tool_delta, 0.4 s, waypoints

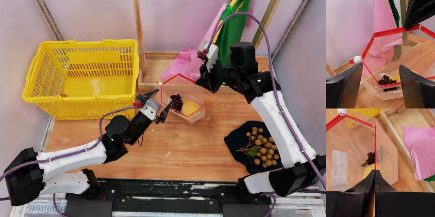R 114 642 487, -72 49 48, 52 -6 85, 1. L -7 659 432, 63 -21 75, 78 23 -59, 61. Camera 971, -1 86 51, 100 1 0

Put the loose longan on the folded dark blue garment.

R503498501502501500499 L488455485480458512493
